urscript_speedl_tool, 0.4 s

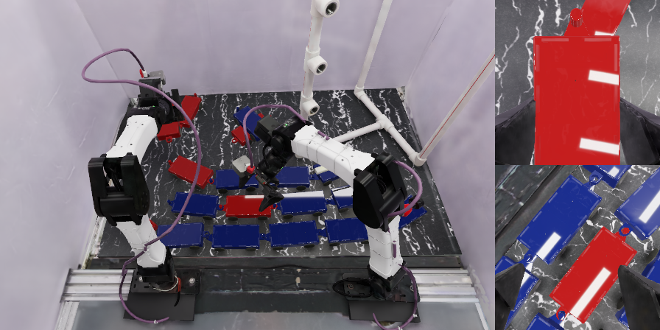R -29 774 385, -66 55 -51, -60 1 80, 91. L -310 763 690, -13 62 78, 99 -1 17, 71. Camera 939, -4 84 53, 100 5 0

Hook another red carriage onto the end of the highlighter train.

speedl(in_tool([0.000, 0.000, 0.000, 0.00, 0.00, 0.00]), a=5) # right
rq_move(0) # right
speedl(in_tool([-0.117, -0.083, 0.095, 0.24, 0.03, -0.18]), a=5) # left
rq_move(93) # left
